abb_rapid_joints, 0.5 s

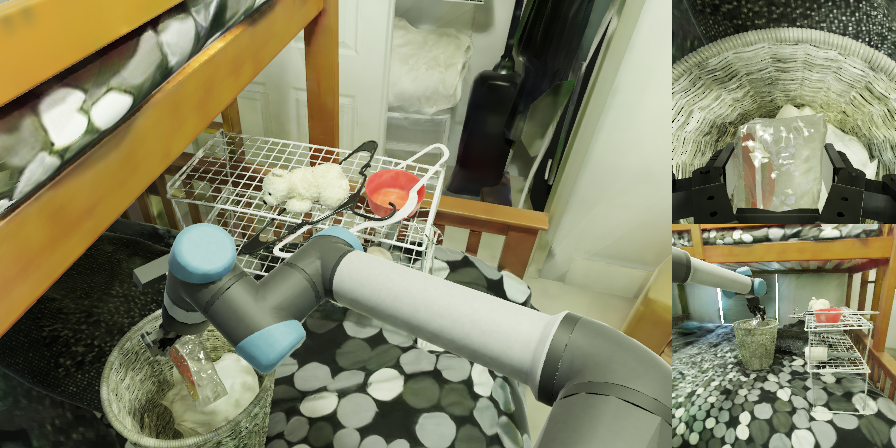R joints -158 -55 66 -125 -89 9, 713 435 311, 37 17 -91, 24 -97 -8, 52. Camera 144 470 989, 66 -38 -65, -50 -87 0
MoveAbsJ [-158.1,-54.5,65.8,-125.4,-89.1,9.2], vmax, fine, tool0;
g_MoveTo 51.9;

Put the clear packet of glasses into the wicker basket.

MoveAbsJ [-157.9,-51.8,64.1,-122.1,-89.4,6.6], vmax, fine, tool0;
g_MoveTo 11.7;
